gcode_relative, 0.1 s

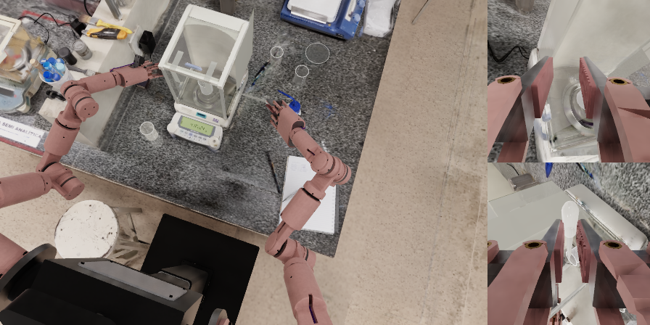R 639 -144 253, 61 55 -57, -62 -11 -77, 10. L 675 234 235, 74 -45 -50, -26 -88 41, 23. Camera 169 -216 1220, 26 9 -96, 32 -95 0

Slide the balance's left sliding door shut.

T1 G91 G1 X0.0 Y0.0 Z0.0 A0.0 B0.0 C0.0 S0.0
T2 G91 G1 X-5.6 Y-0.5 Z0.1 A0.0 B0.0 C0.0 S23.7
